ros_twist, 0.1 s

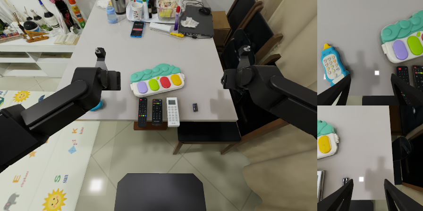R 583 -259 180, 58 0 -81, 0 -100 0, 50. L 583 215 164, 57 0 -82, 0 -100 0, 67. Base. Camera 219 25 611, 50 -1 -87, 0 -100 1

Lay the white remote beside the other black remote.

right_twist: {linear: {x: 0.000, y: 0.000, z: 0.000}, angular: {x: 0.00, y: 0.00, z: 0.00}}
right_gripper: {position: 0.052}
left_twist: {linear: {x: 0.008, y: 0.027, z: 0.011}, angular: {x: -0.02, y: 0.01, z: -0.02}}
left_gripper: {position: 0.068}
cmd_vel: {linear: {x: 0.000, y: 0.000}, angular: {z: 0.00}}
